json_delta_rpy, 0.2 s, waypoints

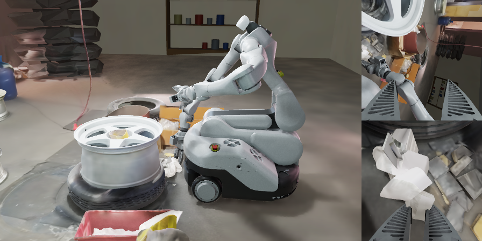R 421 -188 30, 17 12 -98, 71 -71 3, 34. L 388 0 557, 41 -84 -35, 33 -22 92, 118. Camera 109 1775 1073, 14 -93 -34, -99 -15 0

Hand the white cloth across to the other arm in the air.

{"right": {"position": {"x": -2.1, "y": -7.0, "z": 8.9}, "rotation": {"roll": 0.6, "pitch": -0.1, "yaw": 0.5}, "grip": 0.23}, "left": {"position": {"x": -0.2, "y": -0.2, "z": 0.1}, "rotation": {"roll": 0.0, "pitch": 0.1, "yaw": 0.0}, "grip": 1.00}}
